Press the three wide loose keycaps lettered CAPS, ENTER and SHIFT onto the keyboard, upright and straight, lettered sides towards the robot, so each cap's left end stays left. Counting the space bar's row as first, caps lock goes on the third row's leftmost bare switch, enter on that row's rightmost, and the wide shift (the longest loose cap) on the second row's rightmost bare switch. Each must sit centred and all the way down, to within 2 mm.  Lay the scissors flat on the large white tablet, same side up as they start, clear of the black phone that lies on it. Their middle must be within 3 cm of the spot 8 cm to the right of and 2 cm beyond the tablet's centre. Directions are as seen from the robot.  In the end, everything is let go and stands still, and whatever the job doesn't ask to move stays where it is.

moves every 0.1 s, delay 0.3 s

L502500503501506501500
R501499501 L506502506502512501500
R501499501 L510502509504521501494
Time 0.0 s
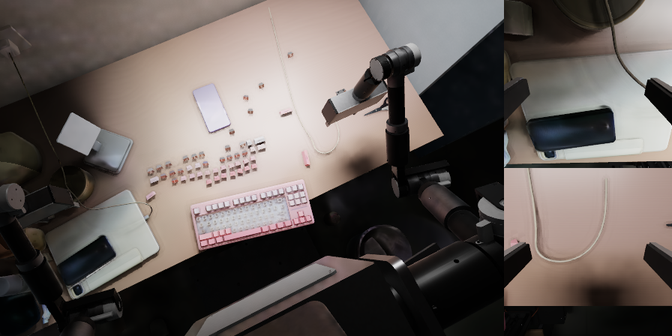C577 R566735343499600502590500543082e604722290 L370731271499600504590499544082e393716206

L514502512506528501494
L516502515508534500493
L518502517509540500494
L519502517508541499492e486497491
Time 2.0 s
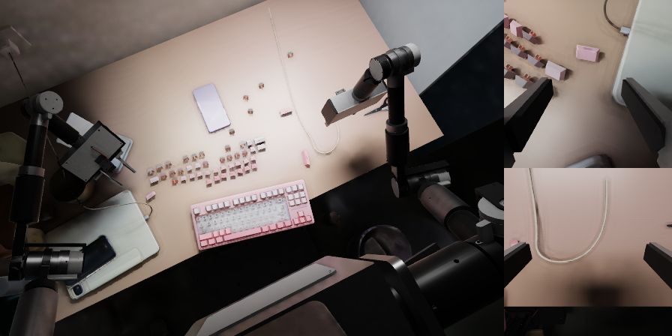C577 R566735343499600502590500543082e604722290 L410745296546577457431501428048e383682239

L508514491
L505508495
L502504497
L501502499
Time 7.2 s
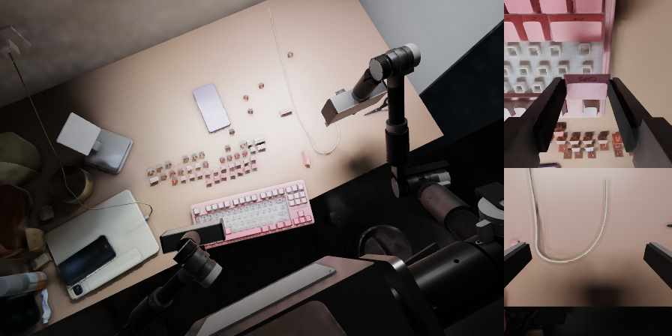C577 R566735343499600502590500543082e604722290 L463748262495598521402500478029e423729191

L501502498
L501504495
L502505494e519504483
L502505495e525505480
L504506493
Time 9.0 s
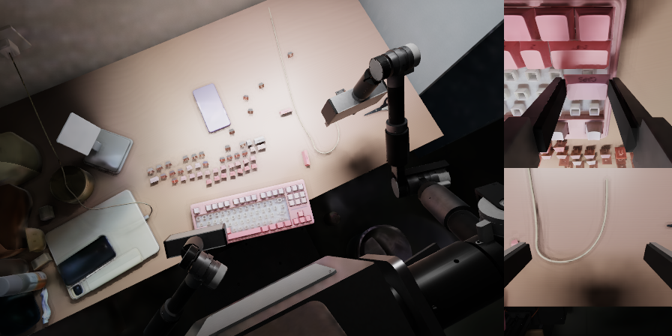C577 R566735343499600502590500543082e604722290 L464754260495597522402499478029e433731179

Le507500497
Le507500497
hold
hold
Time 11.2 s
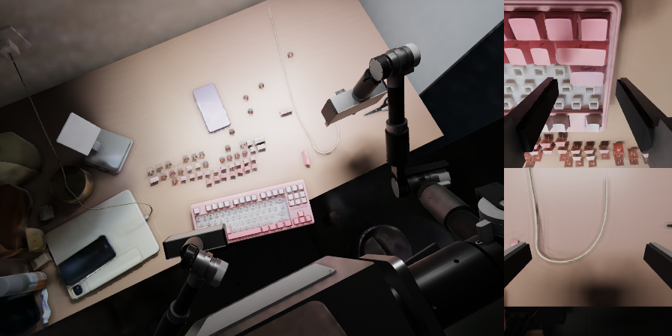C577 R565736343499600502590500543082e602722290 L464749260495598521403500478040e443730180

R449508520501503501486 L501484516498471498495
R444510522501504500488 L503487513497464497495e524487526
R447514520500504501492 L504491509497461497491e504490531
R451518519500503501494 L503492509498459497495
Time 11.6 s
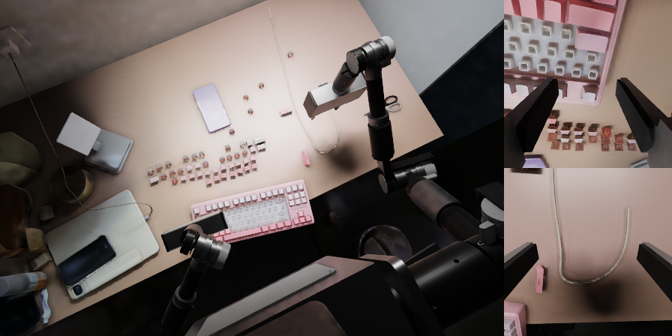C577 R552738349499600503592500539068e593720293 L463743266491598518410499457039e449727188

R467524513 L503494507498458496492
R480528507500501500500 L503495506498458496495e485494526
R492523502 L503495506499459496494e485495521
R498516499 L503495506500459496495
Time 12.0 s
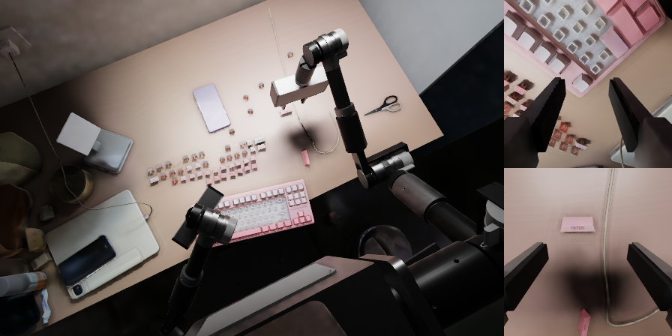C577 R530745358498600504594500534057e579716295 L465740269490599506453501412028e453723199

R500509500 L504497505501458495493
R500502500 L504497505501458495494e493499506
L504497504502459496494e494500503
L503497505503459497495
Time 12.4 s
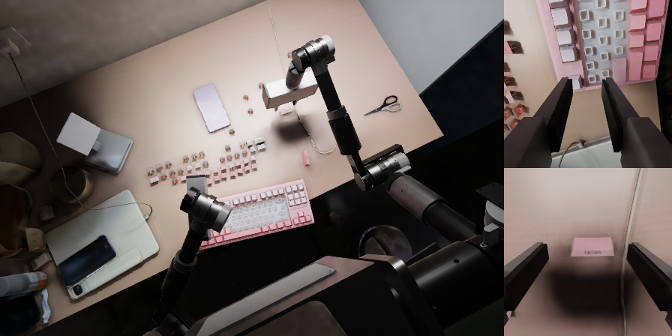C577 R527753360498600504595500532057e577717294 L467738271496600500518501402018e449721207

L504499504503458497500
L505499504504458497500e500503494
L504501504504459498500e499503493
L503504504504460499500
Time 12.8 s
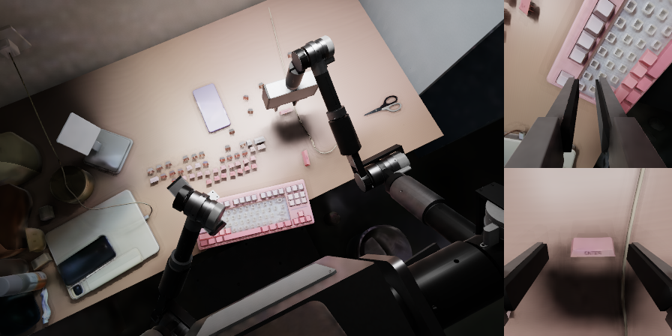C577 R527754360498600504595500532057e577717293 L468737273501600503575501434011e449720207

L503508503504466499500
L504511502503471499500e501504491
L502516503502478500500e493505494
L500521504501486501500
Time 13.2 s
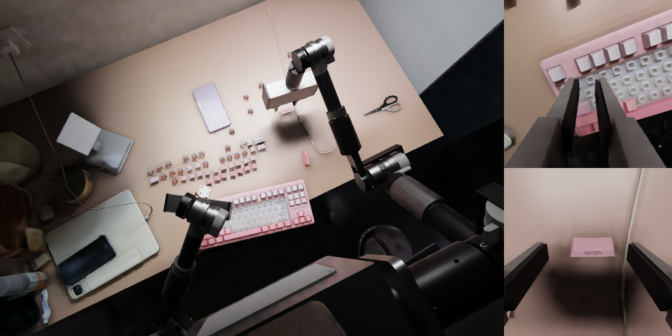C577 R527754360498600504595500532057e577717293 L469738275500599511600500493011e450722204

L500518502500493500500
L500514500e483504499
L499507500e483503503
L497502501
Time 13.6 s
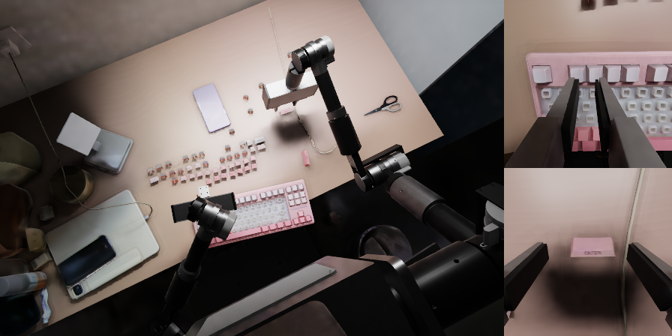C577 R527754360498600504595500532057e577717293 L471744277497599514598499522011e450723200

hold
hold
hold
R501506501
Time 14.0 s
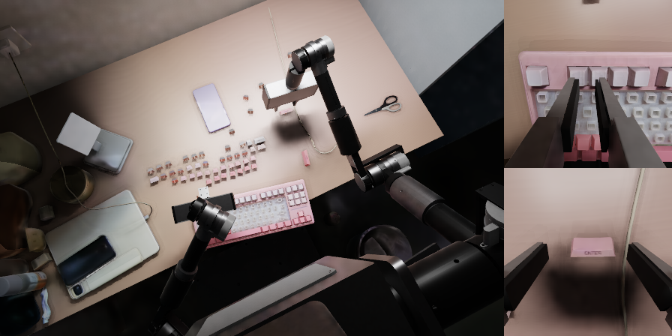C577 R527754360498600504595500532057e578717293 L470747277497599513597499523011e446724200

R502511503499499500500
R503513503499499500495
R502513503500499500495
R501512501
R501510500
R501505500
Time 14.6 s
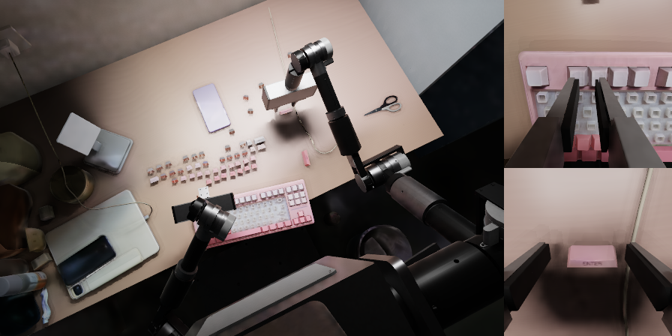C577 R527758361498600504594501533054e578717293 L470747277497599513597499523011e446724200

hold
R500500500500500500495
R500500500500500500495
R500500500500500500491
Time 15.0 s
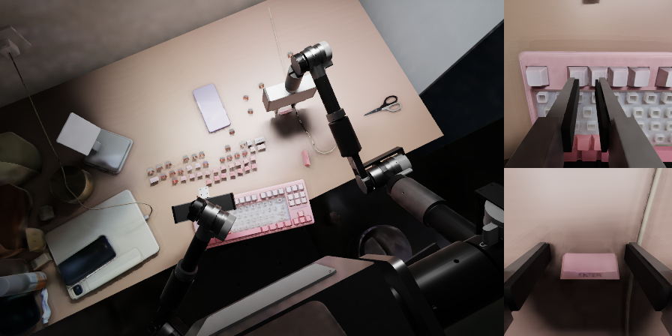C577 R527761361498600503594501534053e579718292 L470748277497599513597499523011e446724200

R500500500500500500495
R500500500500500500491
R500500500500500500495
R500500500500500500491
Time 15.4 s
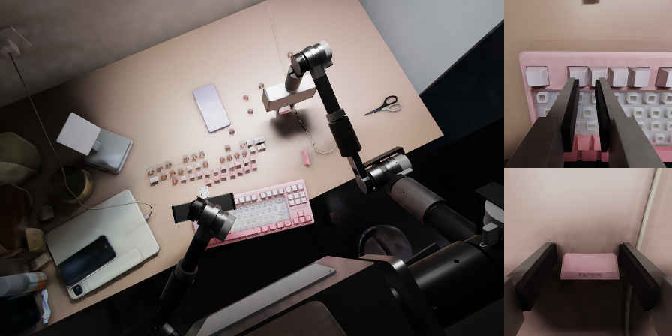C577 R527761361498600503594501534044e579718292 L470748277497599513597499523011e446724200

R500500500500500500495
R500500500500500500491
R500500500500500500495
R500492499500500500495 L500505500
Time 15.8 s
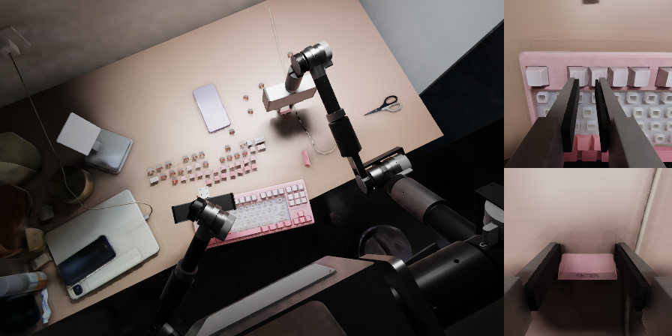C577 R527761361498600503594501534038e579718292 L470748277497599513597499523011e446724200

R500483500500500500495 L500509500
R499475495503501501505 L500511500
R497469489506501502500 L500511500500500501500e485502502
R494475474514502505500 L499508500e483502504
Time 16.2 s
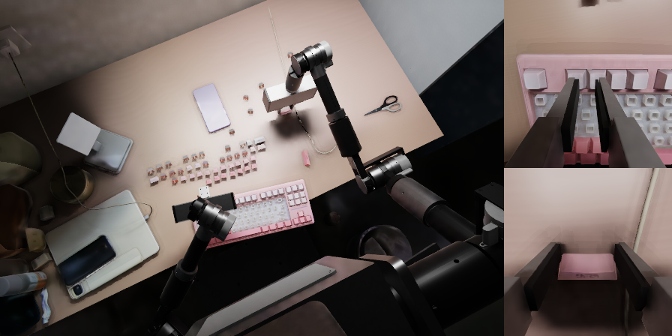C577 R528760360499600503594500534038e579718291 L470748277498599514597499523011e445724199

R492483459521504507500 L498505501
R491493447523504507500 L500505500
R490498443525504507500 L500505500
R492501438525504506500 L499503500e491500503
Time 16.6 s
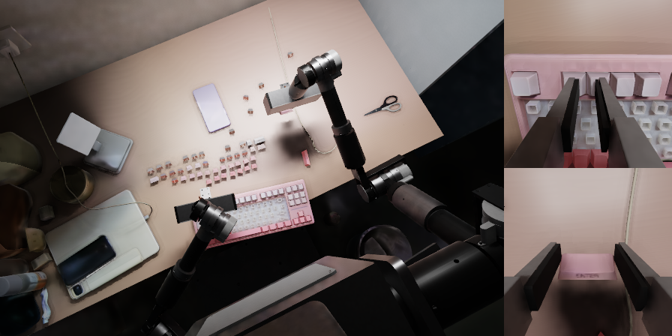C577 R526747353493598520595500530038e582722283 L470752277497599514597500523011e441725199

R492502437525503506500 Le491500504
R493502436524501505500
R496502435522500504500
R498500435517499503500
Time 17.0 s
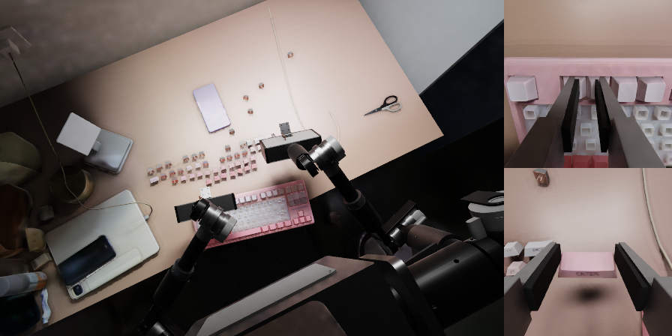C577 R521745330486580558597501523038e597731250 L470753278497599514597500523011e439725200

R499499435513498502500
R500500439506498501500
R502503442 Le494500503
R503507456498499500500e512487469 Le493500503
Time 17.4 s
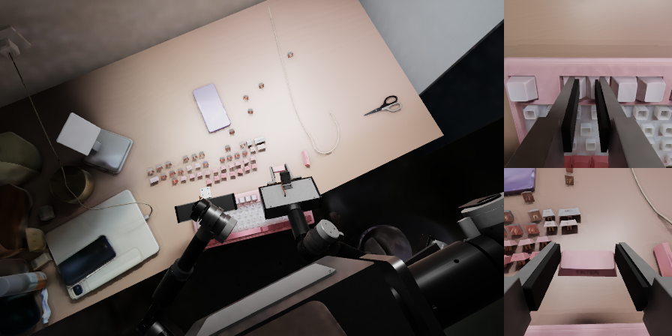C577 R520743301482554582598501521039e617727224 L470753278497599514597500523011e438725200

R503511465e511486471
R505511476
R503509484
R501504494
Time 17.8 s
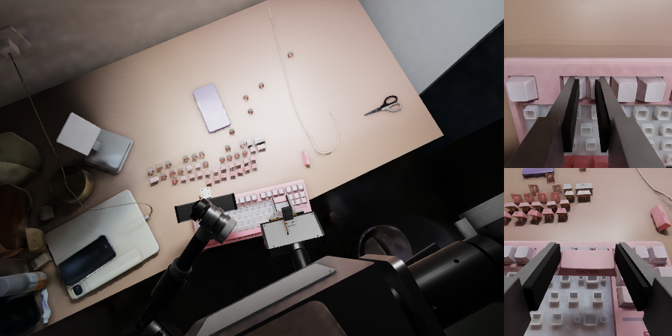C577 R521745283480555581597500523039e622723214 L470753278497599514597500523011e437725201

Re501497493
Re501497494
hold
hold
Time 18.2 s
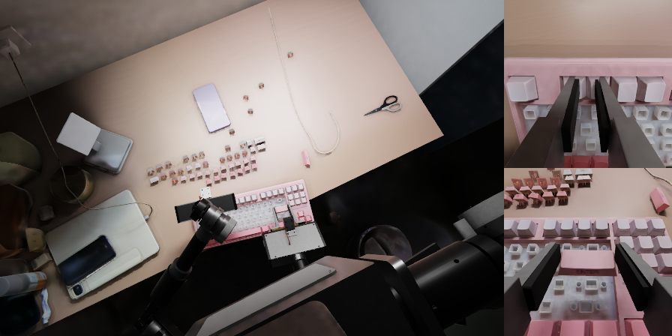C577 R522747277480555581597501523039e624721209 L470753278497599514597500523011e437725201

hold
R502503499500499499500
R503505498
R503505497500499499500
R503506497e504493488
R502504498e502493488
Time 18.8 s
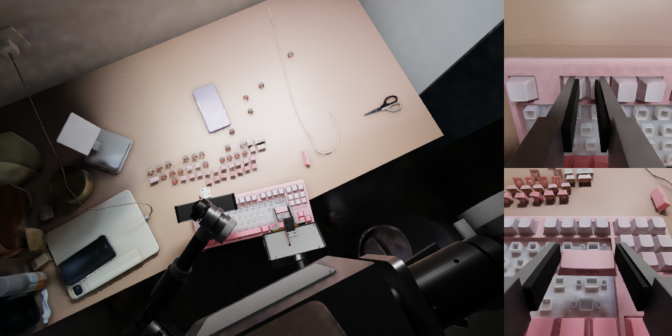C577 R522748277480555581597500524039e625720208 L470753278497599514597500523011e437725201

R502502498
hold
hold
R499503501
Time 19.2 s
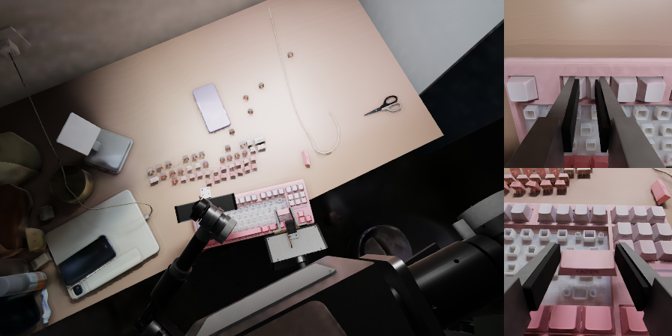C577 R524750275480556580597499525039e627718205 L470753278497599514597500523011e437725201

R499506501
R500507501
R500507501e498497492
R500507500e497496490
R501507500500501499500
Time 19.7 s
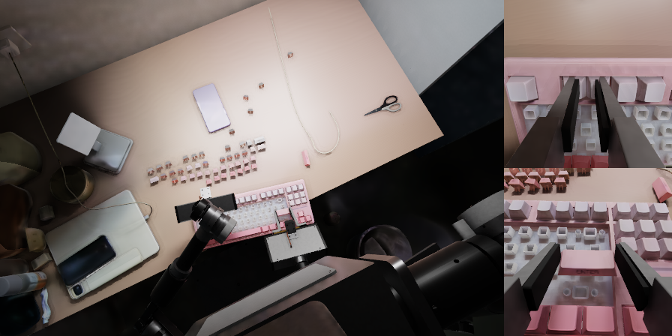C577 R523752276480556580597499525039e627718205 L470753278497599514597500523011e437725201

R500503500
hold
hold
hold
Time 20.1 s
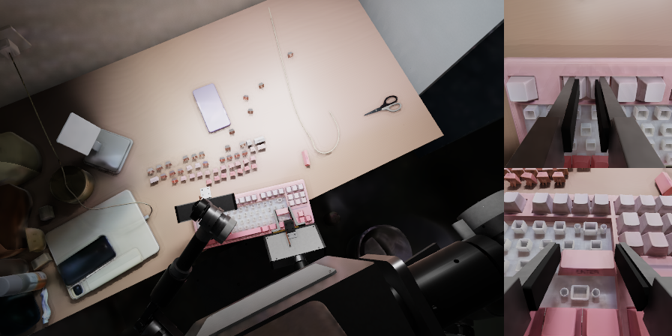C577 R523754276480555581597498525039e626717204 L470753278497599514597500523011e437725201

R500500500500500500514
R500498500500500500511
R500497500
R500496500
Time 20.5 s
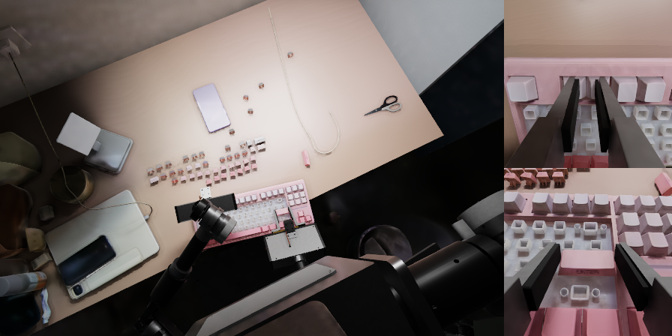C577 R523754276480555581597498525044e626717204 L470753278497599514597500523011e437725201

R501491499
R500486498e498494488
R500488498e498493487
R501491498
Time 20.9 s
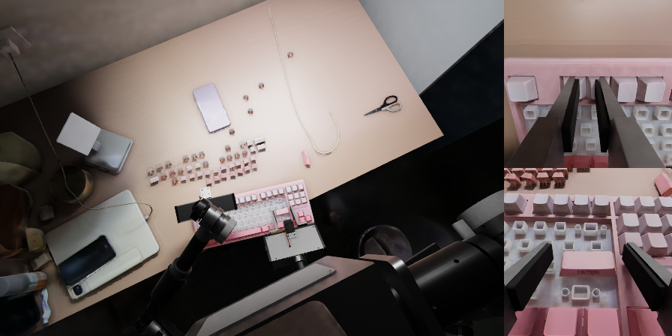C577 R523753276481556581597498524050e626717203 L470753278497599514597500523011e437725201

R500495499
hold
hold
hold
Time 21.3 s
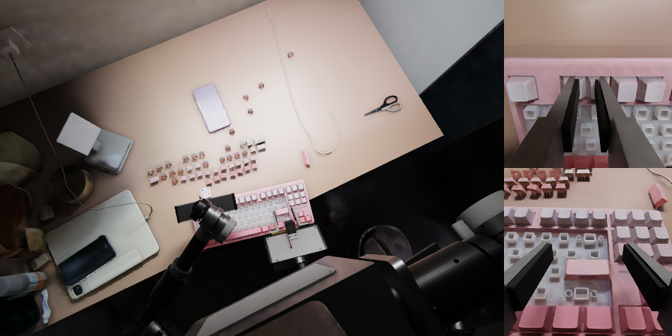C577 R523749275481556581597498524050e625715200 L470753278497599514597500523011e437725201

R498494507
R497490512
R493491524
R488493536500501501500
R484498546498501500500
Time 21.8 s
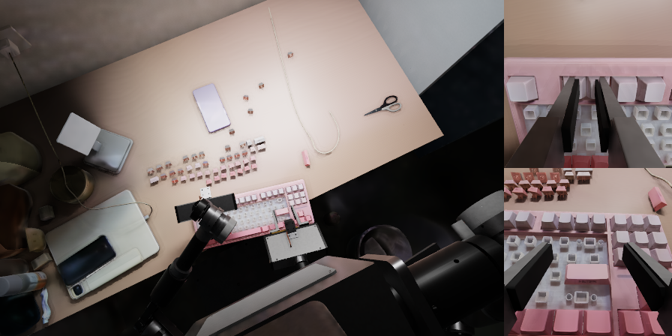C577 R523747276481556581597498525050e624716200 L470753278497599514597500523011e437725201

R482502552495499499500
R484504552491495498506
R486507549487492497506
R493505543482485494505
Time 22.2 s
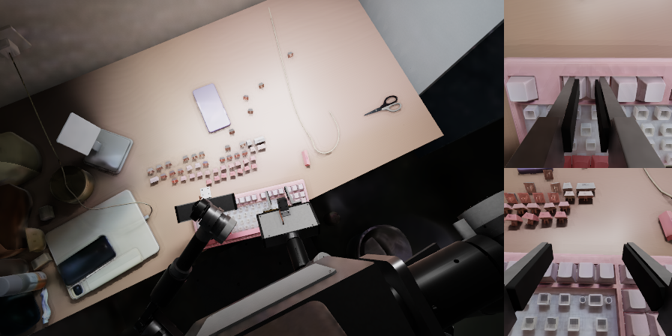C577 R517746293481559579597498525050e615721207 L470753278497599514597500523011e437725201

R499503538479478491500
R511496531480471489500
R521491524481465486500
R531487518486462484506
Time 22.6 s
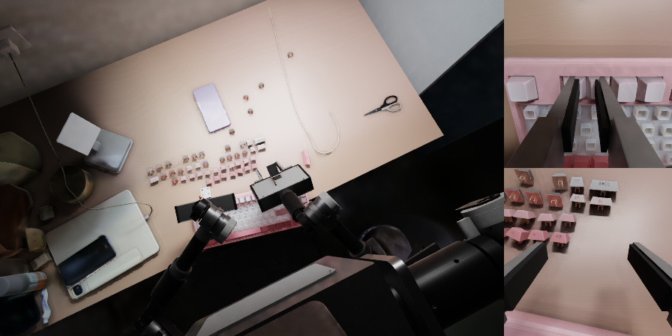C577 R512750310473579556589498546059e602728226 L470753278497599514597500523011e437725201

R536484512490460485506
R538487508493461485500
R537489506496463485500
R531497504499470487500
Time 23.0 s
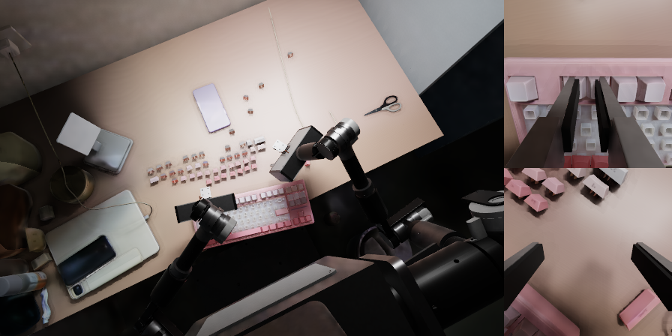C577 R523747316474595515549500587064e598730260 L470753278497599514597500523011e437725201

R525504503501476490500
R516514501500485494500
R508522501500493497500
R504519500500496498500
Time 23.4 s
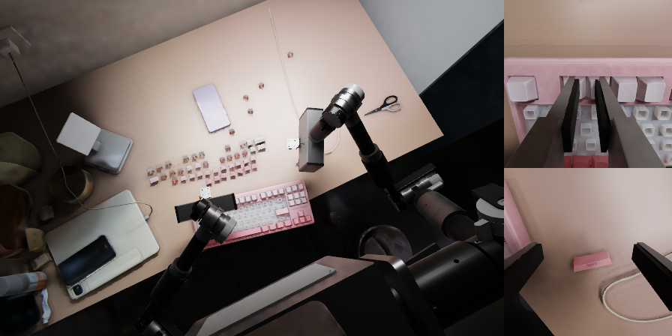C577 R537745317491600500498500600065e603726282 L470753278497599514597500523011e437725201

R502514499
R501507500
R501502500
hold
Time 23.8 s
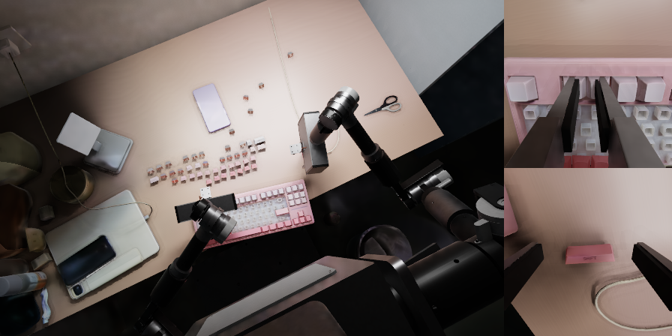C577 R540752317495600499487500599065e609725283 L470753278497599514597500523011e437725201

hold
R502505501500497500500
R504511501501495500500
R504513501500496500495
R503514500500497500495
